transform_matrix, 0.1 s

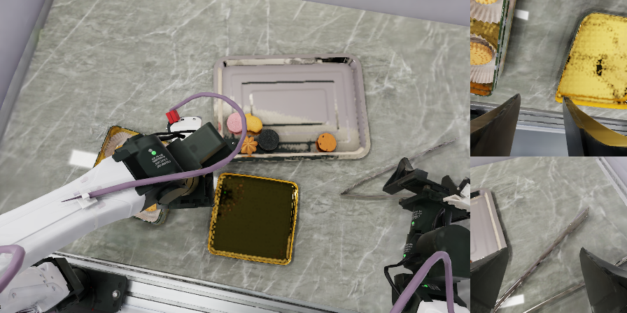R 340 -323 118, 97 -18 -18, -20 -98 -9, 83. L 209 108 100, 14 1 -99, 24 -97 3, 50. Camera 146 4 767, 23 5 -97, 20 -98 -1
right matrix: 0.155 -0.202 0.967 0.340 -0.120 -0.976 -0.184 -0.323 0.981 -0.088 -0.176 0.118; gripper: 0.083
left matrix: 0.961 0.239 0.143 0.209 0.240 -0.971 0.008 0.108 0.140 0.027 -0.990 0.100; gripper: 0.050

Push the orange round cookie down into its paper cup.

right matrix: 0.155 -0.202 0.967 0.340 -0.120 -0.976 -0.184 -0.322 0.981 -0.088 -0.175 0.118
left matrix: 0.922 0.381 0.062 0.200 0.383 -0.923 -0.029 0.142 0.046 0.050 -0.998 0.115
